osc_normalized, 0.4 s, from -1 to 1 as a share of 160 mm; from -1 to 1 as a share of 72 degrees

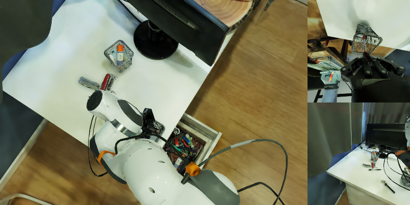R 329 338 141, -6 -54 -84, 99 -14 2, 10. Camera 136 305 1376, 24 4 -97, 15 -99 -1

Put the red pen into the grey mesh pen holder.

[-0.002, -0.001, -0.053, 0.001, 0.004, -0.001, 1.00]
